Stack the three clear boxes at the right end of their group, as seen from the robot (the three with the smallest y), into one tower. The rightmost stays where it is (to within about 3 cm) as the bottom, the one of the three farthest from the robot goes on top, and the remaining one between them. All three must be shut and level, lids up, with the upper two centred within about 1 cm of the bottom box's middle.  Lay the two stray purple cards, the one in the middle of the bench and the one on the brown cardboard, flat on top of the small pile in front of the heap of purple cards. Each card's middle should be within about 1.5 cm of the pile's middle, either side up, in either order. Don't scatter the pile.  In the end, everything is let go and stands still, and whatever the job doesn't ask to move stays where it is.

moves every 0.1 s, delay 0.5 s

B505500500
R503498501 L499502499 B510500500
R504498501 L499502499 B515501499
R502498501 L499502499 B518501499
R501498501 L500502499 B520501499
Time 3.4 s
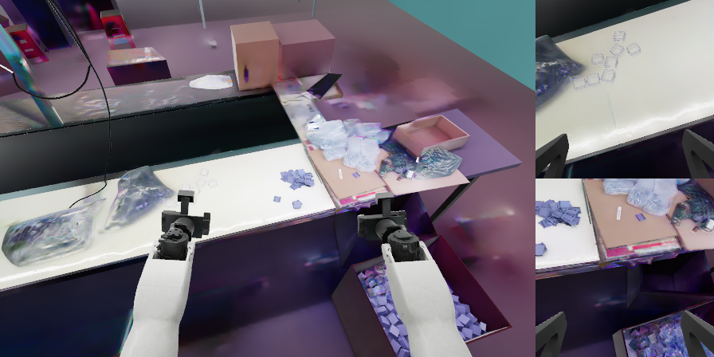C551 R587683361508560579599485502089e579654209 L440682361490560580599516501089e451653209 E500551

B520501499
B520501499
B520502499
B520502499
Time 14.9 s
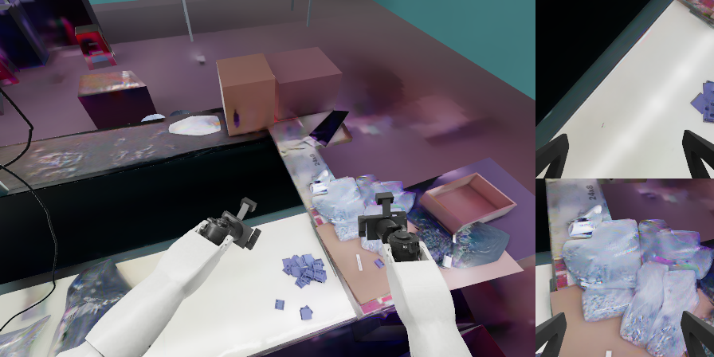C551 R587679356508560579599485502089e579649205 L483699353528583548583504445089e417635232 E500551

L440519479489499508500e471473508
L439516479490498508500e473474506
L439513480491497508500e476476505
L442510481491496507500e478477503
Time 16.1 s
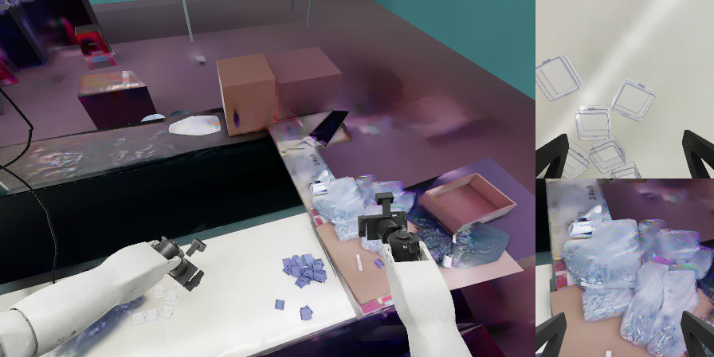C551 R587679356508560579599485502089e579649205 L430726322503600504583499444089e387609242 E500551

hold
hold
hold
hold
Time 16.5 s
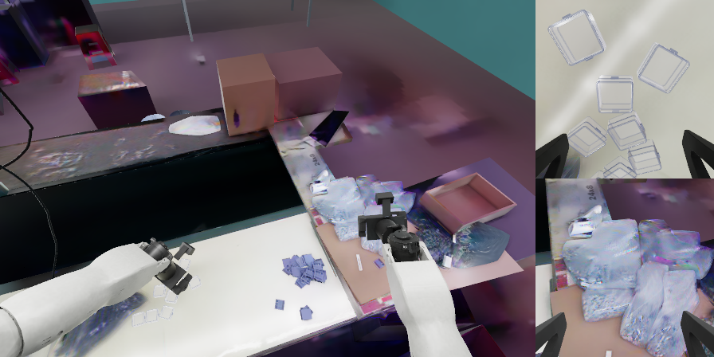C551 R587679356508560579599485502089e579649205 L424726320500600501584500446089e385607242 E500551

L498511504500500500495
L497521507500501500495
L498520507500501500492
L506516504500501499492
L506514504501500499492e508502512
L502514503501500500492e507500513
L501509504500500500492
L501503509501500500492
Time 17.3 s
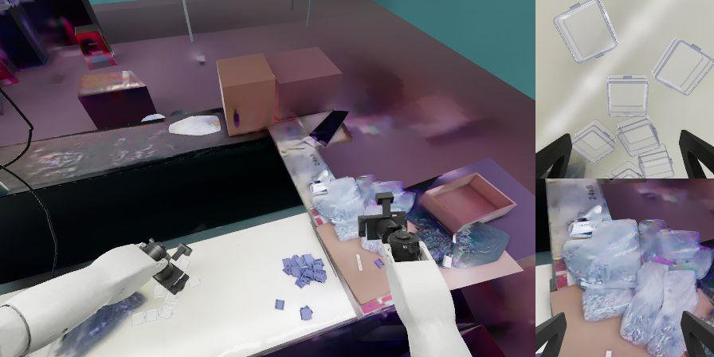C551 R587679356508560579599485502089e579649205 L421731320499600500584500446083e387608243 E500551

L503504506501500500492
L503507503501501500495
L502509503e505500509
L502509502e505499510
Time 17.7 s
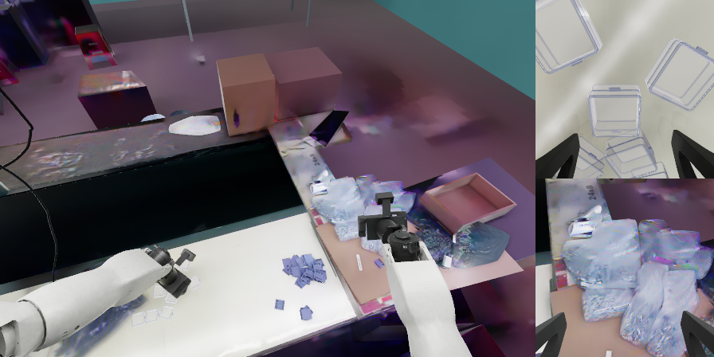C551 R587679356508560579599485502089e579649205 L422737319500600499584499446070e390609246 E500551

L502504505
L503499509
L502500505
L502501502
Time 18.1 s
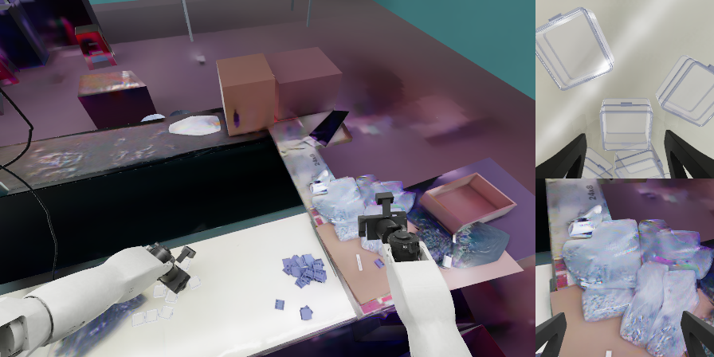C551 R587679356508560579599485502089e579649205 L422740321500600500584500445061e392610249 E500551

L502501501
L503500501
L503500501
L503500501
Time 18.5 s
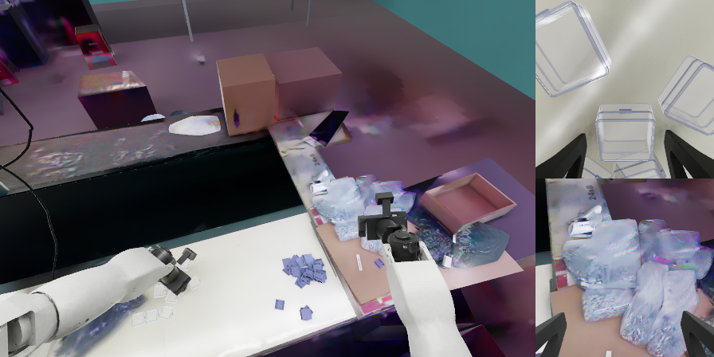C551 R587679356508560579599485502089e579649205 L422741321500600500584500445061e393610250 E500551

hold
hold
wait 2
L499500500500500500495
L499500500500500500495
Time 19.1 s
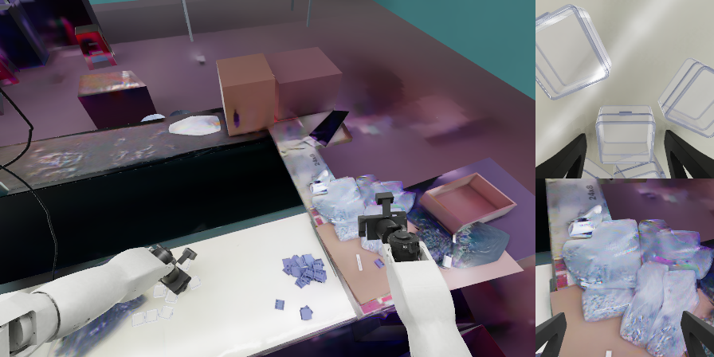C551 R587679356508560579599485502089e579649205 L422741322500600500584500445061e393610250 E500551

L500500500500500500492
L500500500500500500492
L499500500500500500492
L499500500500500500492
L500500500500500500492
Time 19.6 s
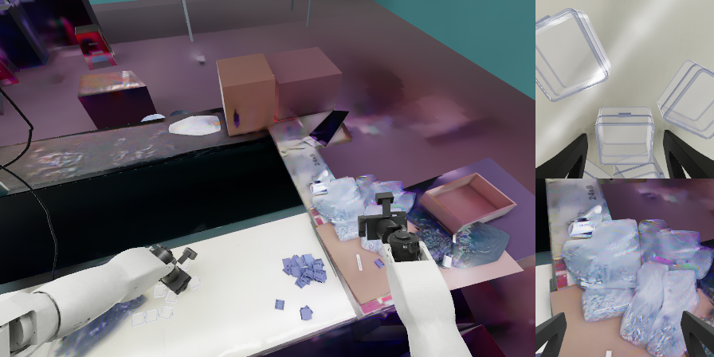C551 R587679356508560579599485502089e579649205 L422741322500600500584500445058e393610251 E500551

L500500500500500500492
L500500500500500500492
L500500500500500500492
L500500500500500500493
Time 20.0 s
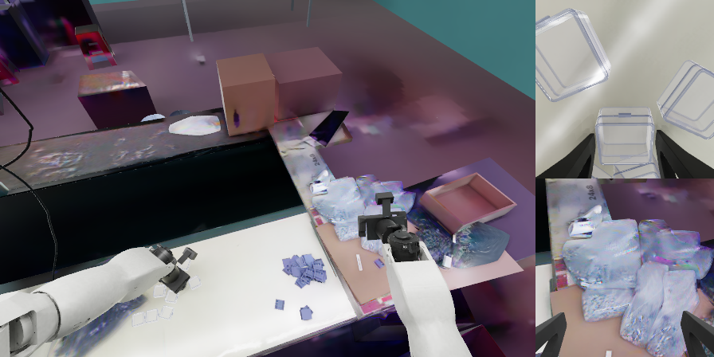C551 R587679356508560579599485502089e579649205 L422741322500600500584500445046e393610251 E500551

L500500500500500500495
L500500500500500500506
L497488500
L494476500500501500500
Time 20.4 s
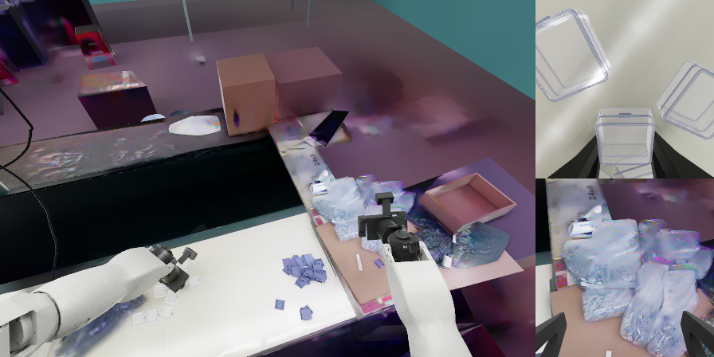C551 R587679356508560579599485502089e579649205 L422741322500600500584500445037e393610251 E500551

L493470501500508500500
L491470504501513501500
L502479505501516501500
L516487504500516500500
